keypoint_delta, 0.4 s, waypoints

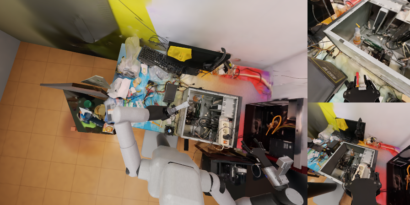R 583 698 -171, -14 58 80, 99 1 17, 70. L 210 1008 44, 47 86 18, 42 -4 -91, 28. Camera 1111, 0 100 10, 100 0 0

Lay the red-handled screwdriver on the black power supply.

L477555501493503501503499496
